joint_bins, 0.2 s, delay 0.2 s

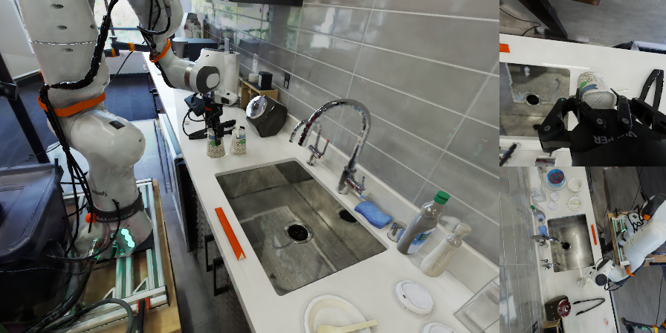R joints 37 0 3 -145 -1 146 33, 352 296 301, 0 0 -100, -12 99 0, 69. Camera 123 -592 803, 34 75 -57, 93 -37 6

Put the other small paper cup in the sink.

126 125 127 126 128 128 125 199
